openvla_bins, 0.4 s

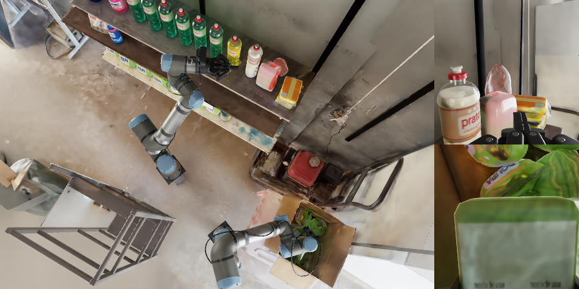R 486 612 1833, -1 26 97, 71 68 -18, 87. L 81 -337 1279, 100 7 4, -6 96 -26, 0. Camera 2099, 0 -26 -96

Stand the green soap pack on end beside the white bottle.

134 99 35 128 128 128 204 128 128 128 128 128 128 0
